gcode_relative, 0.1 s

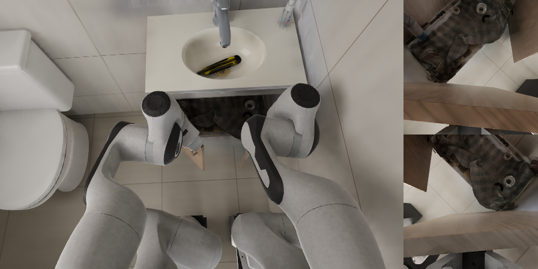R 330 -175 376, 9 5 -99, 70 -72 2, 0. L 337 132 374, 12 -10 -99, -71 -70 -1, 0. Camera 29 56 1199, 33 0 -94, -5 -100 -2

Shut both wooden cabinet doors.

T1 G91 G1 X3.5 Y2.2 Z0.0 A0.7 B-0.9 C-2.4 S0.0
T2 G91 G1 X3.9 Y-3.0 Z0.0 A-0.7 B-0.9 C2.4 S0.0
